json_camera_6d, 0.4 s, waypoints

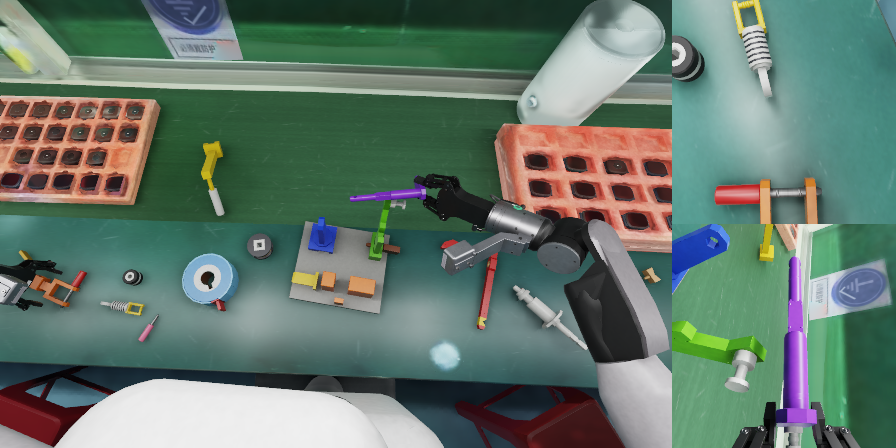R 165 -69 684, -75 -41 53, -6 -74 -67, 26. L -661 143 804, 22 39 89, -37 88 -30, 70. Camera 841, 0 -33 -94
{"right": {"position": [0.165, -0.069, 0.684], "rotation": [-0.664, 0.532, -0.526, -0.063, -0.740, -0.669], "gripper": 0.026}, "left": {"position": [-0.661, 0.143, 0.804], "rotation": [0.903, 0.264, -0.339, -0.369, 0.880, -0.298], "gripper": 0.070}}

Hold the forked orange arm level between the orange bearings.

{"right": {"position": [0.165, -0.069, 0.684], "rotation": [-0.664, 0.532, -0.526, -0.063, -0.740, -0.669], "gripper": 0.010}, "left": {"position": [-0.659, 0.147, 0.813], "rotation": [0.906, 0.269, -0.326, -0.368, 0.881, -0.296], "gripper": 0.066}}
